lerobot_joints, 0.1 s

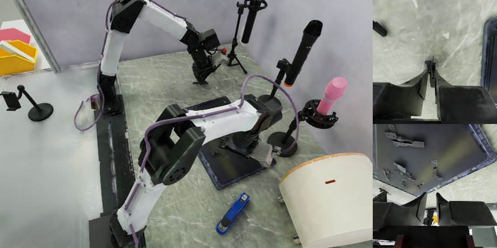R joints 18 120 101 -66 -12 62, 368 -119 91, 1 22 -97, -70 -70 -17, 24. L joints -5 116 80 -32 2 4, 427 271 27, 38 -6 -92, -14 -99 1, 16. Camera 118 -482 741, 19 59 -79, 96 -29 1
{"right_j1.pos": 17.6, "right_j2.pos": 120.3, "right_j3.pos": 100.5, "right_j4.pos": -65.6, "right_j5.pos": -12.1, "right_j6.pos": 62.2, "right_grip.pos": 28, "left_j1.pos": -4.8, "left_j2.pos": 115.9, "left_j3.pos": 79.9, "left_j4.pos": -31.9, "left_j5.pos": 1.9, "left_j6.pos": 3.9, "left_grip.pos": 18}

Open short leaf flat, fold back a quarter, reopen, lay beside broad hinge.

{"right_j1.pos": 18.1, "right_j2.pos": 119.4, "right_j3.pos": 99.6, "right_j4.pos": -61.1, "right_j5.pos": -13.8, "right_j6.pos": 59.8, "right_grip.pos": 25, "left_j1.pos": -6.0, "left_j2.pos": 111.3, "left_j3.pos": 84.2, "left_j4.pos": -41.5, "left_j5.pos": 9.2, "left_j6.pos": 12.4, "left_grip.pos": 0}
